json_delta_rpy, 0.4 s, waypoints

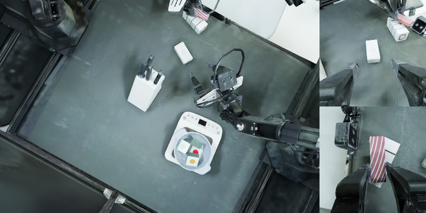R -253 -60 63, -7 56 -82, 99 10 -2, 24. L -65 55 103, -50 -75 -44, -84 55 1, 53. Camera 148 22 784, -7 -4 -100, -47 88 0

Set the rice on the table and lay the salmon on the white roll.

{"right": {"position": {"x": 6.8, "y": -4.2, "z": -12.3}, "rotation": {"roll": -1.2, "pitch": -1.2, "yaw": 0.2}, "grip": 0.64}, "left": {"position": {"x": 0.1, "y": -0.6, "z": 0.5}, "rotation": {"roll": -0.1, "pitch": 0.0, "yaw": 0.0}, "grip": 0.85}}
